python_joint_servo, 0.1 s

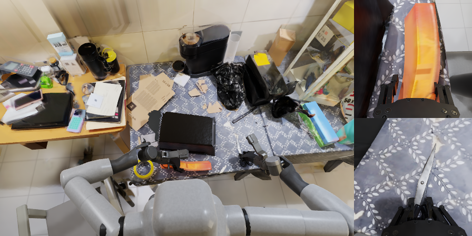R joints 51 98 -90 -116 78 20 0, 339 -362 18, 50 24 -83, 37 -93 -4, 22. L joints -66 46 96 -111 -46 29 -26, 298 -25 36, -3 -66 -75, -100 4 1, 57. Camera 8 14 1187, 45 -2 -89, -6 -100 -1
right.servo_j([0.890, 1.704, -1.563, -2.019, 1.364, 0.350, 0.003])
right.gripper.move(0.022)
left.servo_j([-1.148, 0.800, 1.677, -1.939, -0.804, 0.509, -0.461])
left.gripper.move(0.057)

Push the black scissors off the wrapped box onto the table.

right.servo_j([0.891, 1.704, -1.562, -2.020, 1.365, 0.351, 0.004])
right.gripper.move(0.042)
left.servo_j([-1.149, 0.799, 1.676, -1.936, -0.804, 0.508, -0.463])
left.gripper.move(0.072)
